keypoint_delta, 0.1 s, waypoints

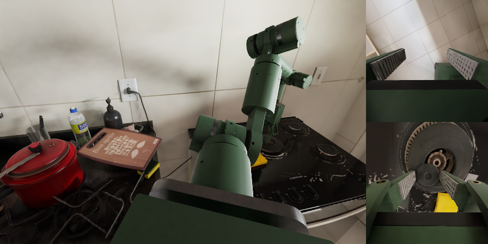R 428 564 745, -1 100 0, 42 1 -91, 55. L -490 592 -376, -27 96 7, 24 -1 97, 85. Base. Head -76 31. Camera 595, 0 53 85, 100 -1 0

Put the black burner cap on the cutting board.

R499500500508501489497500511 L500500500 B500500500 E500500
